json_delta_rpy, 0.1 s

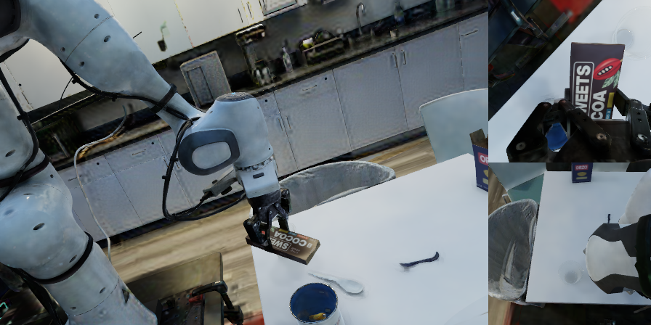R 377 92 156, -7 4 -100, 71 70 -2, 64. Camera 404 -533 615, -5 93 -38, 94 -9 -33

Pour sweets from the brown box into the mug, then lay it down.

{"arm": {"position": {"x": -3.2, "y": -5.8, "z": -1.4}, "rotation": {"roll": 0.1, "pitch": 0.0, "yaw": -0.5}}}
